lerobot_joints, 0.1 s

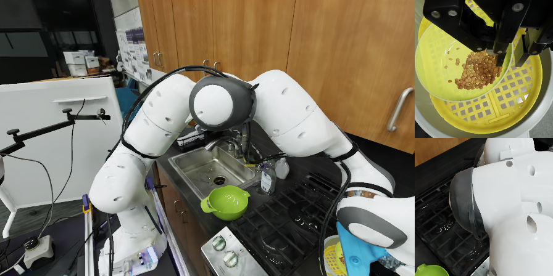R joints -28 39 -17 -100 31 133 -19, 501 -422 285, 12 16 -98, -69 -69 -20, 19. Camera -5 -503 912, 41 79 -46, 88 -48 -4
{"j1.pos": -27.7, "j2.pos": 38.9, "j3.pos": -17.3, "j4.pos": -100.3, "j5.pos": 30.7, "j6.pos": 133.4, "j7.pos": -18.6, "grip.pos": 22}

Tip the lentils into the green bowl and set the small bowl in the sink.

{"j1.pos": -27.4, "j2.pos": 39.1, "j3.pos": -17.5, "j4.pos": -100.4, "j5.pos": 30.6, "j6.pos": 135.0, "j7.pos": -18.7, "grip.pos": 0}
